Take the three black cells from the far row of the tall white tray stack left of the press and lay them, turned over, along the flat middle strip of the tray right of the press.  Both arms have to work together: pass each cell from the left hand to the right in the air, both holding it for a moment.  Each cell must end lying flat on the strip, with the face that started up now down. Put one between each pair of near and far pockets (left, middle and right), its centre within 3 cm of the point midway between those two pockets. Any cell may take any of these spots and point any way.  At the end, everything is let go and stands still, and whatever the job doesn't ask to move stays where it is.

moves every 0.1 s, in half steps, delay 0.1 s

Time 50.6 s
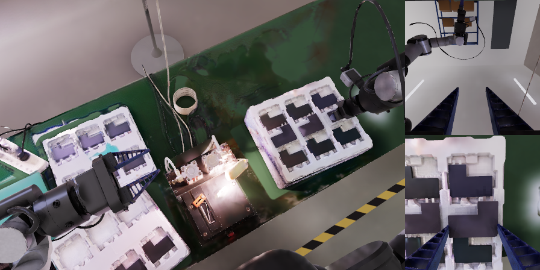C569 R614717352489597523592501539079e626640275 L477644293588500547453500588047e425672200

hold
R500506500
R499512497501502498490
R499516497
R498516495
R499516497
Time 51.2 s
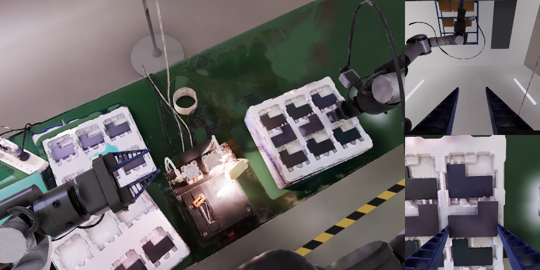C569 R614719353490597524592500538079e626641275 L477644293588500547453500588047e425672200

R500510500
R501506498
R500504500
R498504499
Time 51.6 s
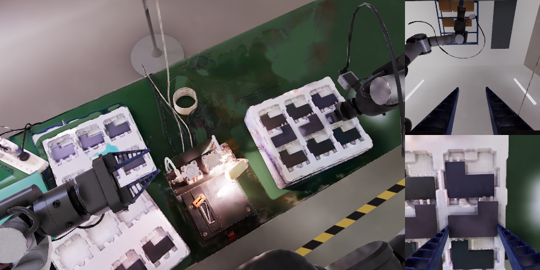C569 R614721352490597524592500538079e625641275 L477644293588500547453500588047e425672200

R499504497
R500502500500500500514
R500502500500500500511
R498502499500500500507
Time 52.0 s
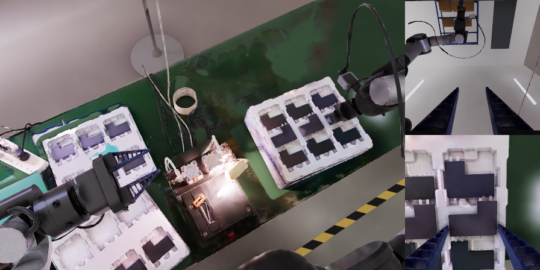C569 R614722352491597524592499538086e625642275 L477644293588500547453500588047e425672200

hold
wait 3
R499482497
R499464497
R490436497
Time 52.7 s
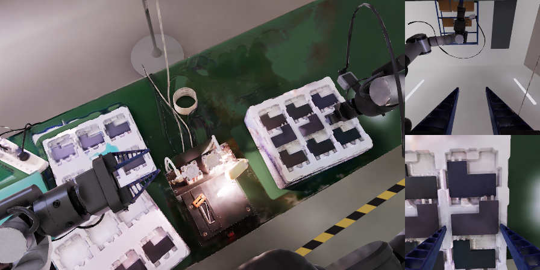C569 R613718352490597524592500538089e626639274 L477644293588500547453500588047e425672200

R480422491
R467418489
R461422483
R465438485
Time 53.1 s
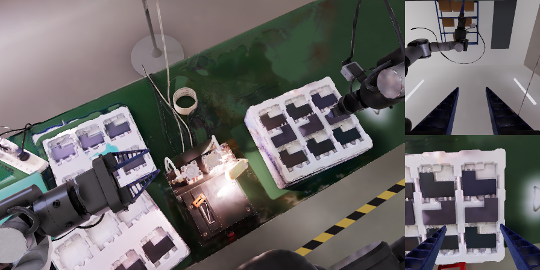C569 R608704350490597524593500538089e628633274 L477644293588500547453500588047e425672200

R473454487
R487478491
R496492498
hold
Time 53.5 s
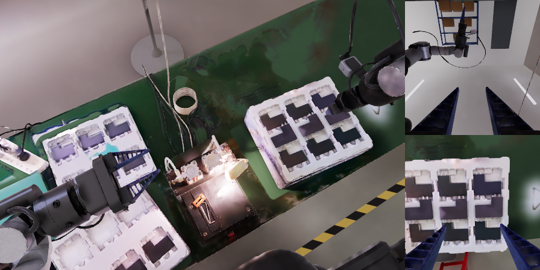C569 R603697348490596524592500538089e629629273 L477644293588500547453500588047e425672200

hold
hold
hold
hold
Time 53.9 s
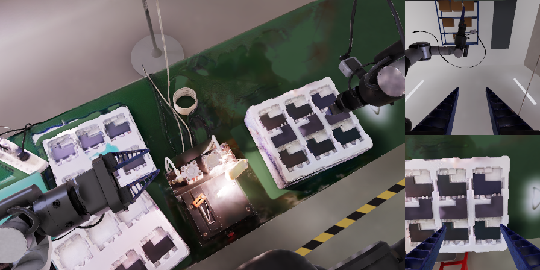C569 R603697348490597524592500538089e629628273 L477644293588500547453500588047e425672200

hold
hold
hold
hold
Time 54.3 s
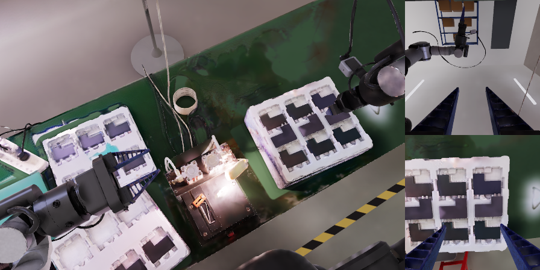C569 R603697348491597524592499538089e629628273 L477644293588500547453500588047e425672200

hold
hold
hold
hold
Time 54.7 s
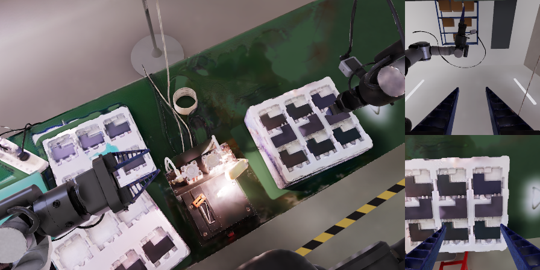C569 R603697348491597524592499538089e629628273 L477644293588500547453500588047e425672200

done
